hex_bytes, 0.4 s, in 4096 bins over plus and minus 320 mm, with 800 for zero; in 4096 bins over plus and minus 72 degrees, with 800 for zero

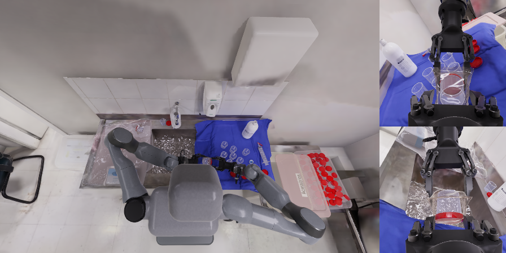R 170 1152 328, -79 51 34, 7 -47 88, 51. L 141 1141 326, 86 48 18, -8 46 -88, 68. Camera 1637, 2 88 47, 100 -2 0

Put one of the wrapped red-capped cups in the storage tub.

80F81C6D980F7D787673F81B7D96C67F67D08303BF
